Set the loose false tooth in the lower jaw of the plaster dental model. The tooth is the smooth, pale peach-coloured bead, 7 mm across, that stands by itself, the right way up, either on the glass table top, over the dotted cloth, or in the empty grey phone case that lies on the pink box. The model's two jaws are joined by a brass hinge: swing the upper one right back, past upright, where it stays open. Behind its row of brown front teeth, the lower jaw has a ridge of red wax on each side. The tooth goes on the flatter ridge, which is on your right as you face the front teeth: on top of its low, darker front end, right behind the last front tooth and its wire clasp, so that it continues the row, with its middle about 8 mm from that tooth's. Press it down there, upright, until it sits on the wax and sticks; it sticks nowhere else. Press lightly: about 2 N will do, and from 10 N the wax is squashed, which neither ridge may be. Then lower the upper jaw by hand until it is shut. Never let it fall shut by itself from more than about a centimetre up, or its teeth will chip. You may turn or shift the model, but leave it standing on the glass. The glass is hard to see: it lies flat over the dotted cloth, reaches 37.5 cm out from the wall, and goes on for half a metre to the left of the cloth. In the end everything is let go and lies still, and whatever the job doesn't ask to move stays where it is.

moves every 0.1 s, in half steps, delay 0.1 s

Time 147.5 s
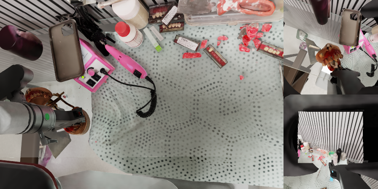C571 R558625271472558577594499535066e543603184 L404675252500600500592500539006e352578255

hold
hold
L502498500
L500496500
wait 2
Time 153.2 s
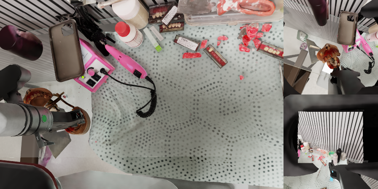C571 R558625271472558577594499535066e543603184 L405670250499600500593501537016e353578256

L510492497
L500498502e500508496
Le500508496
hold
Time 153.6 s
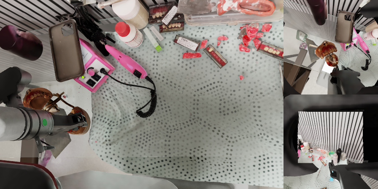C571 R558625271472558577594499535066e543603184 L407669249500600500593500536019e354578256

hold
hold
L493494495495492488506
L487490491487484475506
L471490491483478472510
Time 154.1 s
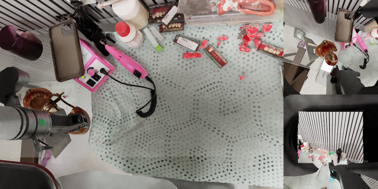C571 R558625271472558577594499535066e543603184 L407668248507600497592494538023e350576252

L467490493483476472507
L469488493487474471509
L469488495489474473506e456454406
L467484493499474472506e465456393
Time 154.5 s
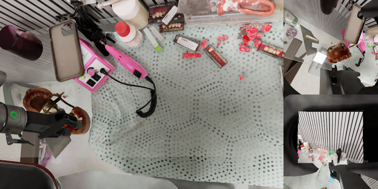C571 R558625271472558577594499535066e543603184 L403665247530595490584479550033e335563234

L467480493507472469500
L461478490507472471505
L463478494507470471500
L467478491507470471505
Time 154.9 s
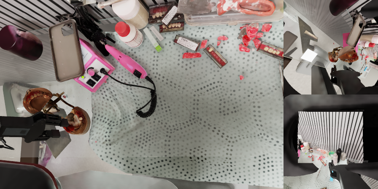C571 R558625271472558577594499535066e543603184 L398660247551586501569458559039e331556212

L469478489505472469500
L474476487507474467505
L479474490508474465500
L479476492508474465505
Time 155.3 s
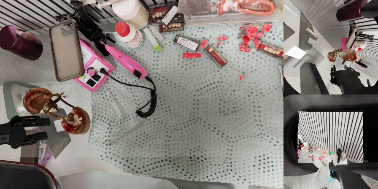C571 R558625271472558577594499535066e543603184 L391655246567572517548441564044e333559193

L477476496509474467500
L476476502511476467505
L475478509511478467500
L472484523511480469517
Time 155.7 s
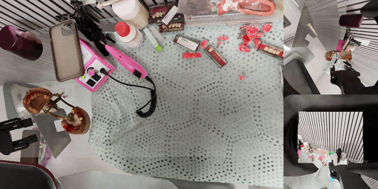C571 R558625271472558577594499535066e543603184 L385651246578552535519427566050e338570185

L471490531509486475515
L475492533508490479510
L484492524507494485500
L492498521505496489500
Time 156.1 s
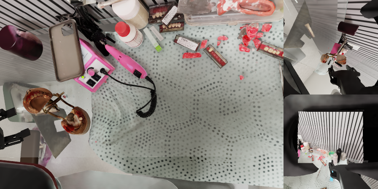C571 R558625271472558577594499535066e543603184 L379649251581538544503422563065e340580189

L494500519503496492500
L498500518501496492500
L499500514501498494500
L499502512502498496500
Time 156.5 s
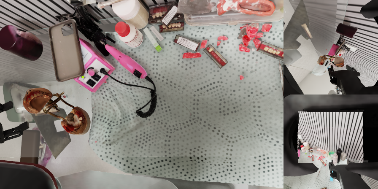C571 R558625271472558577594499535066e543603184 L378649255582534546498421562065e340584193

L499502510
L497502508502498496500
L497500508
L501500508502498496500
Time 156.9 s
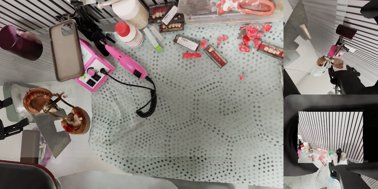C571 R558625271472558577594499535066e543603184 L377650257582532548495421561065e341587196

L501500506
hold
hold
hold
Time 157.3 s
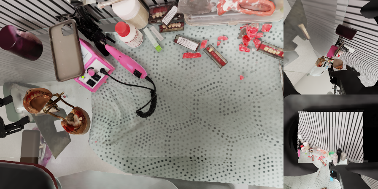C571 R558625271472558577594499535066e543603184 L377650258582531548494421561065e341588197

hold
L515506507
L528510515
L523508512
L517508506
L517510506
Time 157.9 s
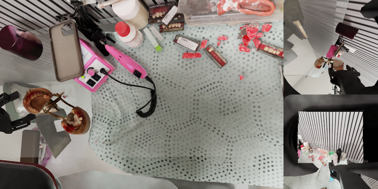C571 R558625271472558577594499535066e543603184 L381651260582530549494420560065e342589196

L519510508
L517508506
L513506505
L508504501
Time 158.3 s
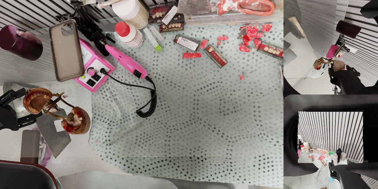C571 R558625271472558577594499535066e543603184 L384652262582530549494420560065e342589196

L506504501
L508506501
L510506503
L510504503
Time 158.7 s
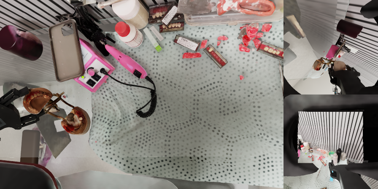C571 R558625271472558577594499535066e543603184 L386653263582530549494421560065e343590195

L508504501
L504504500500500500495
L502502498500500500495
L500502498500500500494
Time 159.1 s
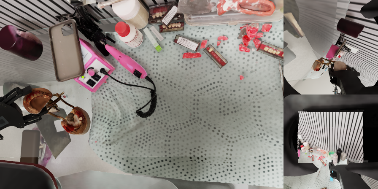C571 R558625271472558577594499535066e543603184 L387653264582530549493420560063e343590195

L500502498500500500494
L500500498500500500494
L500500500500500500494
L500502500500500500495
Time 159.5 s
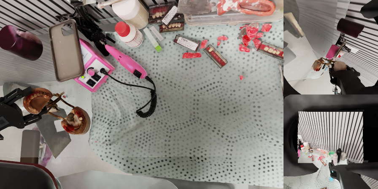C571 R558625271472558577594499535066e543603184 L387653263582530549493420560059e343590195

L500500500500500500507
hold
hold
hold
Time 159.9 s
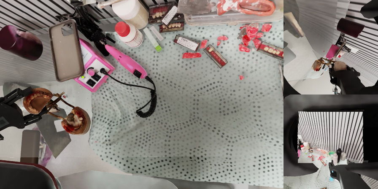C571 R558625271472558577594499535066e543603184 L387653263582530549493420560059e343590195

hold
L504500496505502508500
L505498493511502513500
L505498489518500520500
L509498487523500526500
L509500487525500528500
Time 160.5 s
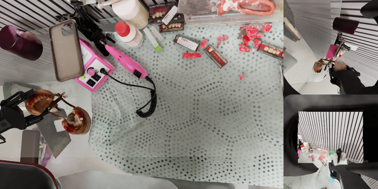C571 R558625271472558577594499535066e543603184 L389653262579534551504414551059e344588189

L509500487525500528500
L509502487525500528500
L509502487525500526500
L511504489525500526500
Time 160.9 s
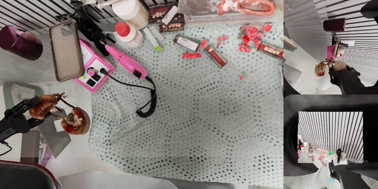C571 R558625271472558577594499535066e543603184 L391654259572540557525409532059e350585176

L511506489525500526500
L511506489525498526500
L511508489525498526500
L509508489525500526500
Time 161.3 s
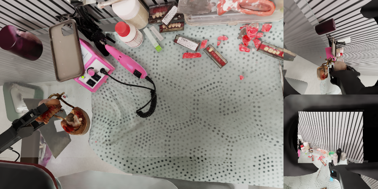C571 R558625271472558577594499535066e543603184 L394655257564542565544411514059e358585168

L509510491525500526500
L509510491527500525500
L509510493527498525500
L507510493525498526500
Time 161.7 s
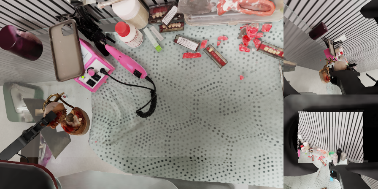C571 R558625271472558577594499535066e543603184 L396657255557541572562421496059e369588163

L507512493525498524500
L506512495527500523500
L506512497527500523500
L506512497525500524500
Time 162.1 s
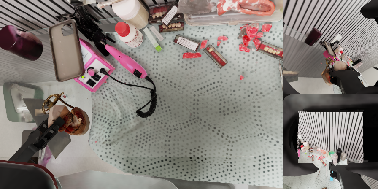C571 R558625271472558577594499535066e543603184 L397661253550537578576437482059e380592161

L506512497525500526500
L504514498527500525500
L504514500527500523500
L504510504524500522500
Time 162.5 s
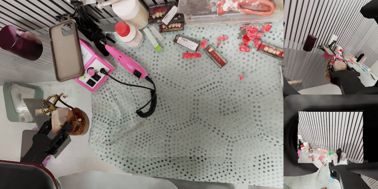C571 R558625271472558577594499535066e543603184 L397664252544532584586459471059e387596163

L503508506522500518500
L503506506517500512500
L503504506515500510500
L500506504515500512500e488512515
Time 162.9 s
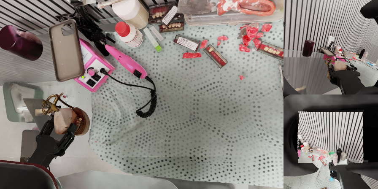C571 R558625271472558577594499535066e543603184 L398667252541527587590472466059e389600167

L500504504513500511500e483510514
L498504502511500507500
L498504502511500507500
L498502504506500503500
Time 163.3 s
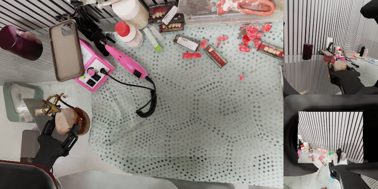C571 R558625271472558577594499535066e543603184 L398668252539522589592484464059e387603169

L500498504
hold
hold
L498498502500498500514
L498498502500498500507
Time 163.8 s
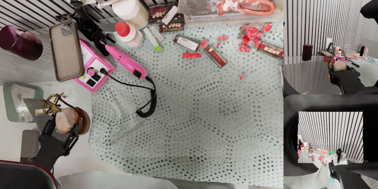C571 R558625271472558577594499535066e543603184 L398668252539521590592484464060e387604170

L498500500500500500505
hold
hold
hold
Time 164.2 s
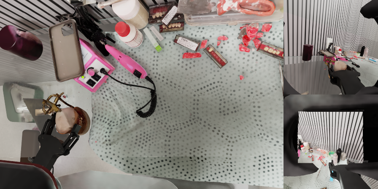C571 R558625271472558577594499535066e543603184 L398668252539521590592484464065e387604170

L492496483
L487492467
L477490452
L477490452
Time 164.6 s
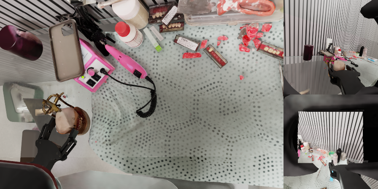C571 R558625271472558577594499535066e543603184 L396667247539521590592484463065e385603170

L482494466
L487494473
L487494473
L487494475
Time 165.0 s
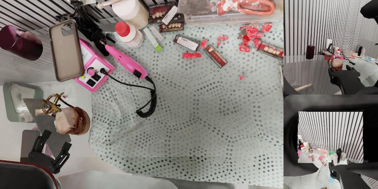C571 R558625271472558577594499535066e543603184 L393665240539521590592484464065e383601169

L490496481
L490496485
L493498489
L495498490
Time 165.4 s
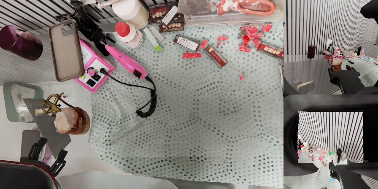C571 R558625271472558577594499535066e543603184 L391665237539521590592484464065e381601169

L495498490
L493498491
L493498493
L495498494
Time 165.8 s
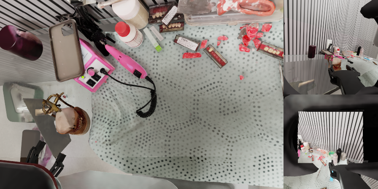C571 R558625271472558577594499535066e543603184 L390664235539521590592484464065e380601169

L498498496
hold
hold
hold
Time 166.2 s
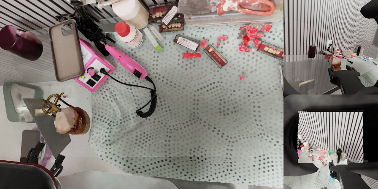C571 R558625271472558577594499535066e543603184 L390664234539521590592484464065e380601169

hold
hold
hold
hold
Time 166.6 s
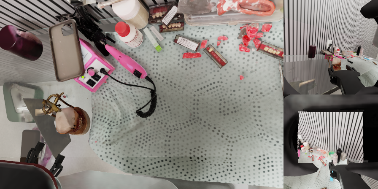C571 R558625271472558577594499535066e543603184 L390664234539521590592484464065e380601169

hold
hold
hold
hold
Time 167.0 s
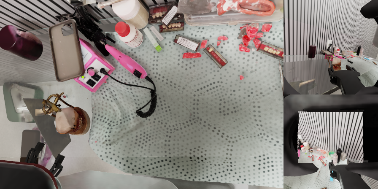C571 R558625271472558577594499535066e543603184 L390664234539521590592484464065e380601169

hold
hold
hold
hold
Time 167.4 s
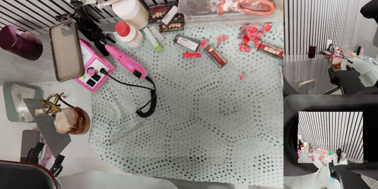C571 R558625271472558577594499535066e543603184 L390664234539521590592484464065e380601169

done
